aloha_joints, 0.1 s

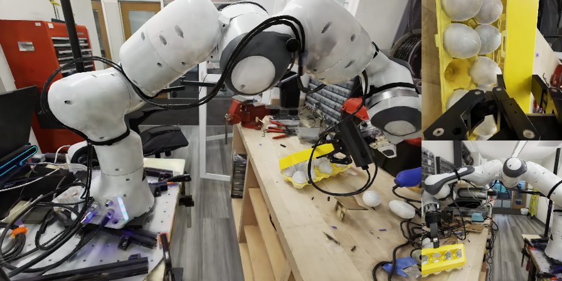R joints -20 57 30 -70 15 95 -31, 635 155 116, -42 61 -67, -30 60 74, 37. Camera 220 -484 467, 3 90 -44, 100 -3 2
[-0.350, 0.988, 0.529, -1.216, 0.269, 1.664, -0.536, 0.42]

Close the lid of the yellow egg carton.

[-0.337, 1.057, 0.530, -1.114, 0.266, 1.615, -0.533, 0.27]
